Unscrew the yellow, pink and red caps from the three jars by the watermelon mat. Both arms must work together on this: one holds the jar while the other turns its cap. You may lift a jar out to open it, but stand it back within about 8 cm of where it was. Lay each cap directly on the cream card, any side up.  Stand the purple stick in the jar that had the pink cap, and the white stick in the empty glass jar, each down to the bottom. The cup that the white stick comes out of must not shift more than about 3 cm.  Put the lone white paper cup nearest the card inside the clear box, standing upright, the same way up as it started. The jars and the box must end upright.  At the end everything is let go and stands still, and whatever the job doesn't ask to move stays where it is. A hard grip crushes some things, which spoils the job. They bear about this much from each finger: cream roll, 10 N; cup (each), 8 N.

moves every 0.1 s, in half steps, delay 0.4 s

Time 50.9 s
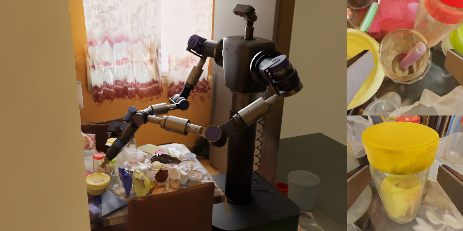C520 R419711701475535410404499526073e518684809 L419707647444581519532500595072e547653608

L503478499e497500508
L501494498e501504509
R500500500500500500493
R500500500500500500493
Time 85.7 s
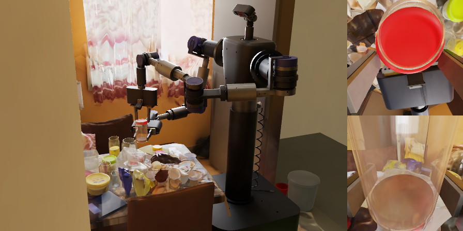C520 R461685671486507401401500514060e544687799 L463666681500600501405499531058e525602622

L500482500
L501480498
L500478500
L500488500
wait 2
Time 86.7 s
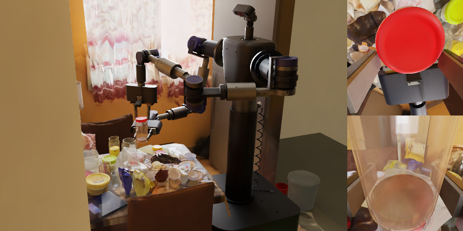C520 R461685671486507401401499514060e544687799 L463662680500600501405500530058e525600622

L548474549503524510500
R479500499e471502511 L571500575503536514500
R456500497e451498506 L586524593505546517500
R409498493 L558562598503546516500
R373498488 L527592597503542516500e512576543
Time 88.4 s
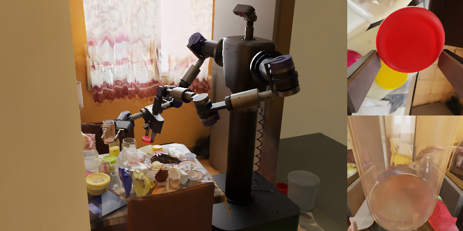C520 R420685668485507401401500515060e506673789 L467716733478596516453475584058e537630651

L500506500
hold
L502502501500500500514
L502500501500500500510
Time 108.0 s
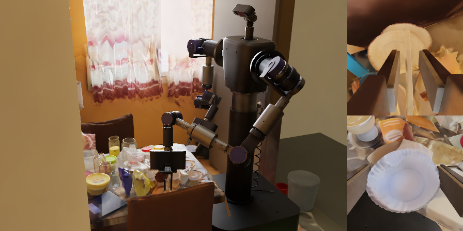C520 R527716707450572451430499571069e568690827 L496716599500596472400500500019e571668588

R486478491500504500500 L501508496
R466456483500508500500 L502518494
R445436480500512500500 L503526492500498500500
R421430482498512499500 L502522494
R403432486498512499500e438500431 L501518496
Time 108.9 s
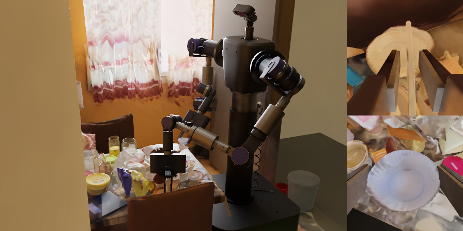C520 R513702703446572456437500577069e564689812 L496720597500596471400500499018e573669587

R380470503499514502500e410488467 L502506501
R377474504499516504500e404486476 L500506500
R375476504499514504500 L502506501500500500495
R380480503499512502500 L502506501500500500495
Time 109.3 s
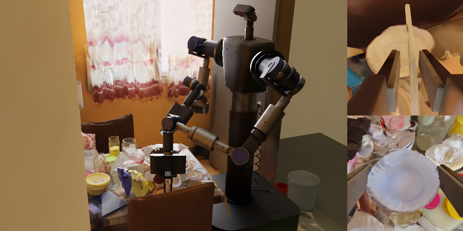C520 R489691702441571461444500583069e549688801 L496721597500596472400500499018e573669587

R380482497499512502500 L506510496498498499495
R500500500500500500500 L500500500500500500495
R500500500500500500500 L500500500500500500495
R472502496 L503504503501500498495
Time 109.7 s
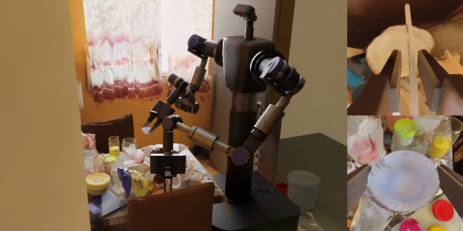C520 R463686703437570467454500589069e533685795 L496721597500596471400499499016e573669587

R481494500 L502502501500500500495
R500500500 L502502501500500500495
L501500503500500500495
L501500503500500500495
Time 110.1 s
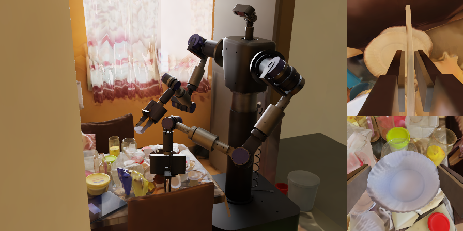C520 R453685702435570469456500590069e528683792 L496721596499596471400499499008e573669587

L502502501501500498495
L502502501501500498509
hold
hold
hold
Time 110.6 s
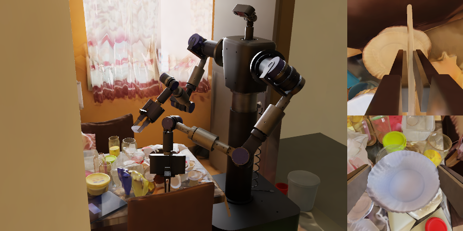C520 R452685703435569469457500590069e527683792 L496721596499596471400498498006e573669587

R487500495
R471498492 L502498501
R439498486 L501494503498502499500
R413498481 L501492503
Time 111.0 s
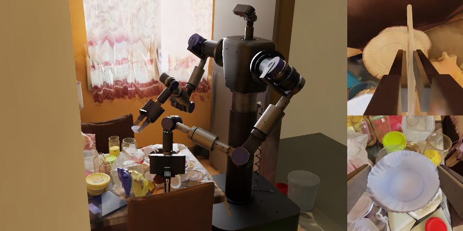C520 R452685703435569469457500590069e526683792 L496721596499596471400498498007e573669588

R399496478500502500500 L500492500496500501500
R396496477 L500490500
R394496476499502502500 L500490500496500499500
R394496476 L500490500
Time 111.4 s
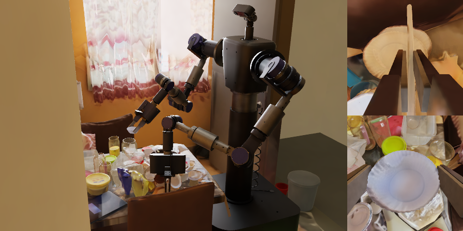C520 R443685700435570469456500590069e521680790 L496720597499596471400499499007e573669588

R398506476498502499500 L500488500496500501500
R401518475 L500486500
R415536478 L500484500496500501500
R428548480 L498482499494500500500
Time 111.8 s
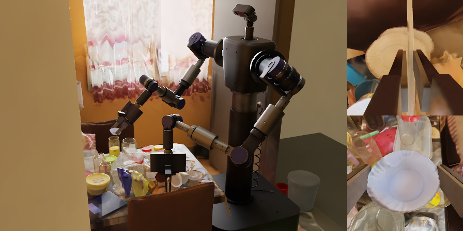C520 R421685695435569470458499591069e509673785 L497719597500595468400500499007e572669588

R443556481 L500488500
R451560482 L500492500
R466542488
R481526493
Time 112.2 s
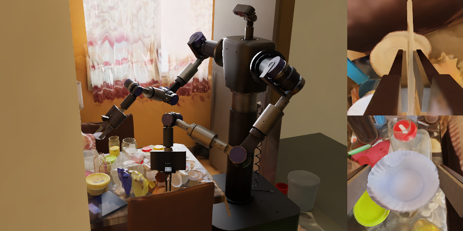C520 R401691689435569470458500591069e500665781 L497716597500594465400500499007e571668589

R491512497
hold
hold
hold
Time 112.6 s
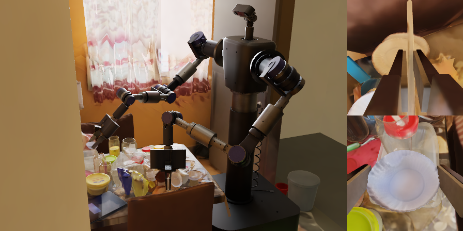C520 R392702687435570470458500591069e496662779 L497714597500593464400500499007e570668589

hold
R494508498499504502500 L499494502
R489516496 L499486504
R481532495501504503500 L498470506
R474544490499508502500 L497458508
R481548493 L492432516506502500500
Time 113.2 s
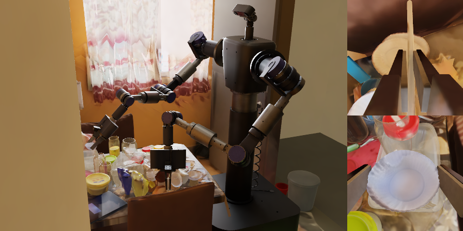C520 R390703687434569470459500591069e495661778 L497714597500593464400500499007e570668589

R491546497 L487408523513504500500
R496544499 L482400532516506502500
R498538499 L478402539519508500500e449472535
R498524499 L460414562522506499500e440466555
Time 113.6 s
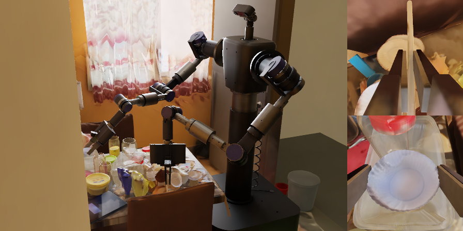C520 R386711685432568473463501593069e494658776 L496706598500593464400500499007e566666590

R498512499 L446426585525504501500
R500504500 L437444596525504501500
L433458603526504499500
R500502500500500500506 L431466607524504498500
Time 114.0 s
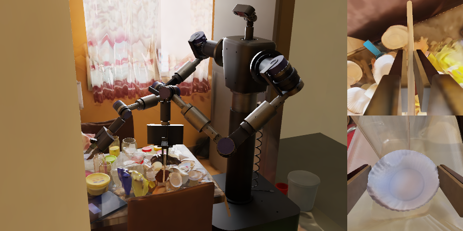C520 R385720685432568473464500593069e494656774 L492686606499597477400500504007e556659595

R500500500499500502506 L429474608522502499500
L430484605519502500500e463452567
Re508498490 L434492601517502500500e466452564
Re508496490 L437502598513502500500
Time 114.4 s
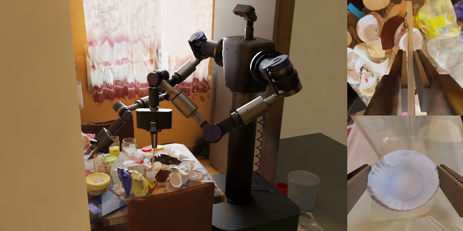C520 R385721685432568473463501593071e494656774 L479675627500600495400501507007e544649608

L439508593511502500500
R500500500502500501495 L457506567509500499500
R500500500502500501495 L472500543
L486500521
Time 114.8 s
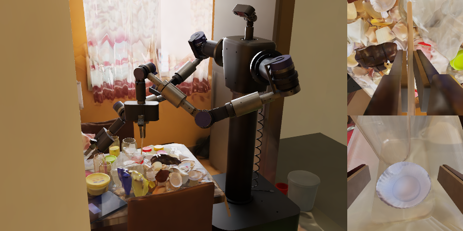C520 R385720685431568473463500593075e495656773 L464673649501600509400500507007e535638621

L496500505e498496493
L500500500e500500489
hold
hold
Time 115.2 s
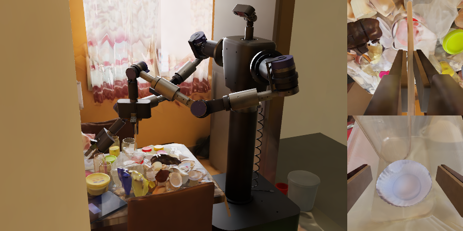C520 R385721685431568473463500593071e495656773 L456674662501599514400500507007e532630629

hold
hold
hold
R500492500
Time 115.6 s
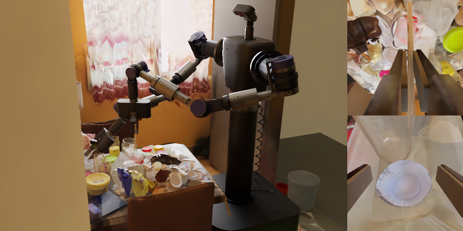C520 R385721685431568473463500593071e495656773 L456674662502599514400500508007e531629628

R502484501
R506466502
R509452503
R521430507497494501500
R534416512497488503500
R549400518495480507500
R563388521495472509500
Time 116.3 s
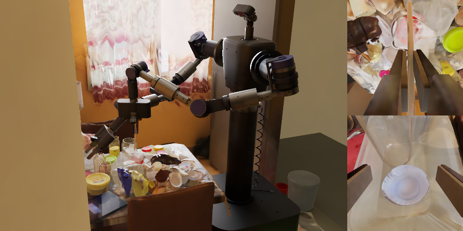C520 R386715685431568473463499593071e496658774 L456674662502599514400500508007e531629628

R581396518490464509495
R593404512485456512495
R608424507481448512495
R616438504478444513495
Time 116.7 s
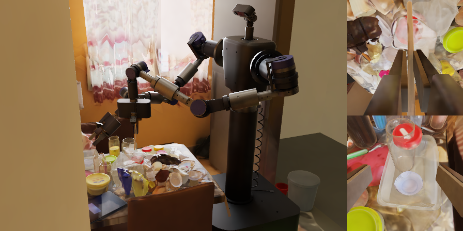C520 R395694687433564463451499587071e501667783 L456674662502599514400500508007e531629628

R616448502478444513495e518532596
R617454500478444513495e513522588
R615460488477448511495
R614464479477448511495
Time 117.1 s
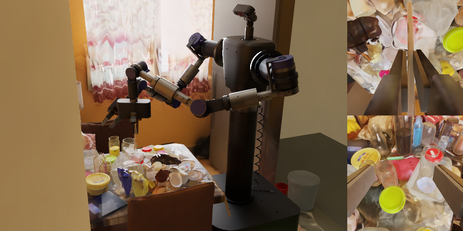C520 R417673688447551433423502563064e504677801 L456674662502599514400500508007e531629628

R592486459481462506495
R567504439487476502495
R546508449492484499495
R527506467494492498495
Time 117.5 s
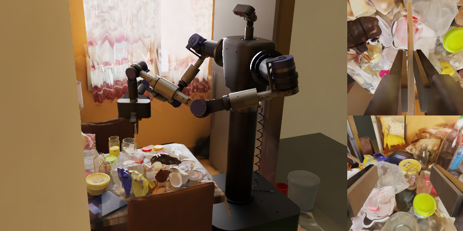C520 R443662686476533409403500525057e506681817 L456674662502599514400500508007e531629628

R512502485497496501495
R503500497500500500495
R500498500500500500495
R500500500500500500495
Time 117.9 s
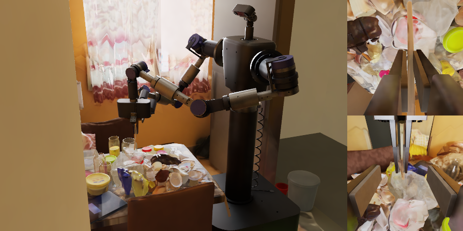C520 R456663676492525403400499508049e508682816 L456674662502599514400500508007e531629628

R500500500500500500495
R500500500500500500495
hold
hold
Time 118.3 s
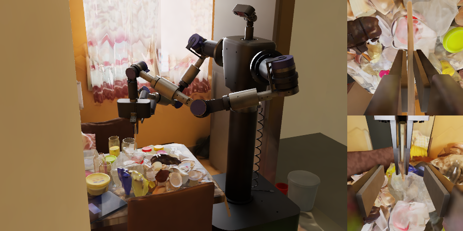C520 R456664675493524403400499507042e508682816 L456674662502599514400500508007e531629628

hold
R501500492500500500495
R501502485500500500495
R501504473500500500495
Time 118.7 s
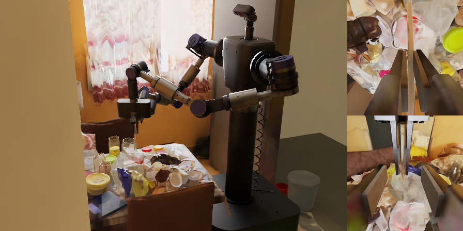C520 R456663675493524403400499507037e508682815 L456674662502599514400500508007e531629628

R503504463498500499495
R503502469498500499495
R503502480500500500495
R502500490
hold
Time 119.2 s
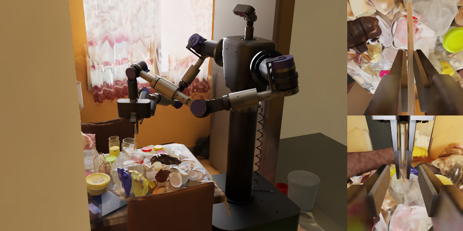C520 R457664671493524403400499507030e508682813 L456674662502599514400500508007e531629628

R500500500500500500495
R500500500500500500495
R500500500500500500495
R500500500500500500495
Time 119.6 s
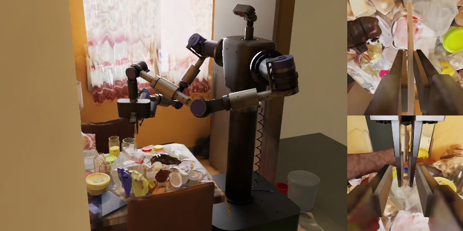C520 R457664667493524403400499507025e509681809 L456674662502599514400500508007e531629628

R500500500500500500495
R500500500500500500495
R500500500500500500495
R500500500500500500495
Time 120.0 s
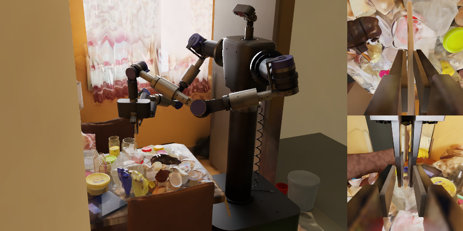C520 R457664667493524403400499507018e509681809 L456674662502599514400500508007e531629628

R500500500500500500495
R500500500500500500495
R500500500500500500495
R500500500501500498495
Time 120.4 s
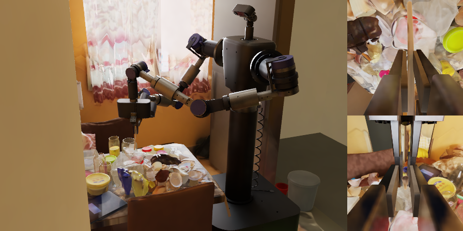C520 R457664667492523403400499508010e509681809 L456674662502599514400501508007e531629628

R500500500501500498495
R500500500500500500507
hold
hold
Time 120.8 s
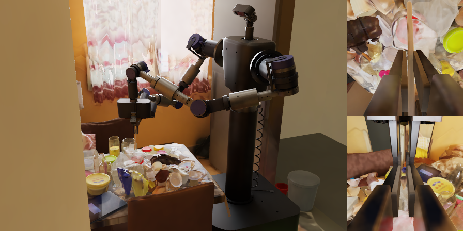C520 R456664667492524403400499508006e509681809 L456674662502599514400501507007e531629628

hold
hold
L500500500502500501524
L500500500502500501524
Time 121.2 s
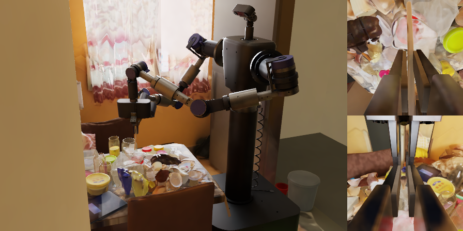C520 R456664667492524403400499508007e508681809 L456674662502599514400501508007e531629628

L500498500500500500507
hold
hold
hold
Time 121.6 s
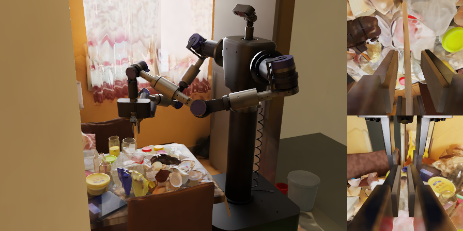C520 R457664667492524403400499508006e508681809 L456674662501599514400500508027e531629628

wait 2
L499494491
L500486483
R501494504 L507476462498500499530
R501488509 L513466445496498501530
R493480525509504499500 L553482430485492501512
R483474541520508497500 L589502419477488500500
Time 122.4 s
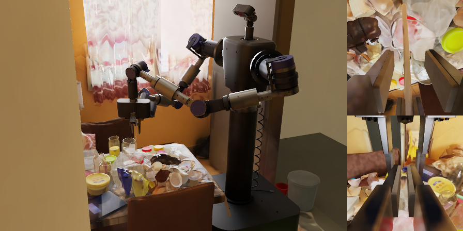C520 R457664667492524403400499508006e508681809 L456673661501599514400500508030e531630627

R466478552537512497500 L599520419475488499500e544578454
R456488556550518492500 L599528421475486499500
R451486559553520494500 L590536426477486498500
R451486559553518494500 L583544434480486497500
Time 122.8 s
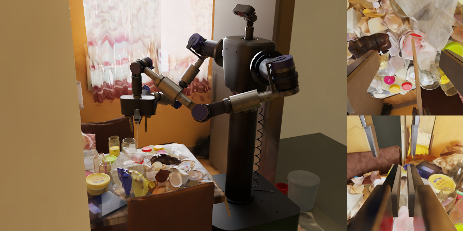C520 R457662671492529405400501509006e505680809 L463667649500600507400499504061e534634621

R459492549544516495500 L577548441482486498500
R468502542537514497500 L574550444484486498500
R482508521520506499500 L553538460488490498500
R495510502e510506489 L534524476492494499500
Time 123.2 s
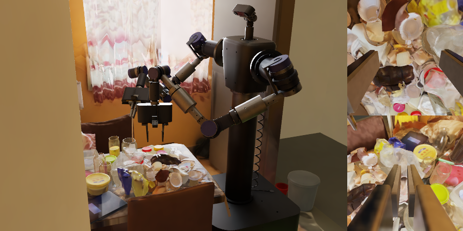C520 R448659683484562423403502523006e489669804 L483674632501599489400500494061e543649612

R500508500e516510491 L515510488
L503504497
hold
hold
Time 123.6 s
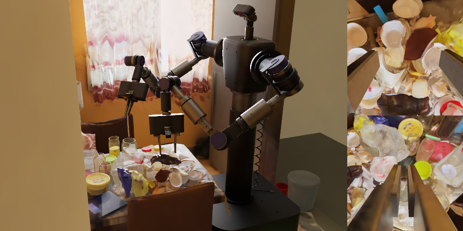C520 R442660690479577440405498530006e480658797 L497682622503598479401500485061e553660607

hold
R500506500 L506508496504500499495
R498512499 L510516491506498500495
R498534499 L519532482514496503495
R500556500 L526546475522496504495
R502570501 L532554469524494504495
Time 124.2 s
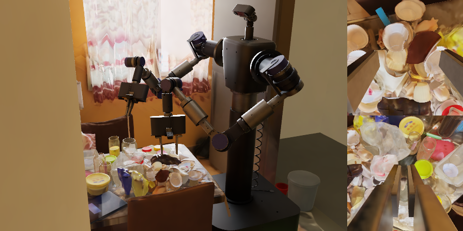C520 R442661690480577440405498530006e482660797 L498683621503598478401500484059e555661606

R502574501 L535558468526492505495
R500574500 L527556473520494503495
R501574498e536532513 L519552482512496502495
R503574499e538530512 L512546491508498501495
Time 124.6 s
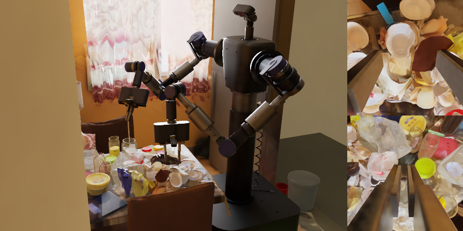C520 R442669690480577440405498530006e485664799 L502691617502599490402500481052e563667601

R504574499 L508542496504500499495
R502556501 L504540499500500500495
R502538501 L502538501500500500495e521514512
R502522501 L499532502500500500495e515512516
